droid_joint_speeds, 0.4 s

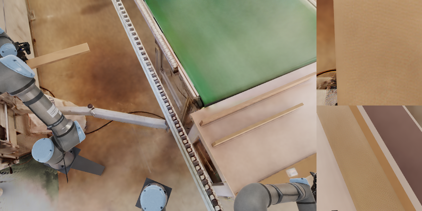R joints -155 -150 -58 -41 132 26, 412 -1082 54, 72 4 -70, -69 -10 -72, 87. L joints -30 -120 -84 -65 91 104, 448 826 109, -2 2 -100, -70 -71 0, 78. Camera 44 -314 1187, 38 15 -91, 37 -93 0

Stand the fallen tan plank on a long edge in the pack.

[-0.06, -0.26, 0.36, -0.48, 0.37, -0.69, 0.47, 0.02, 0.01, 0.04, -0.07, -0.05, 0.02, 0.57]
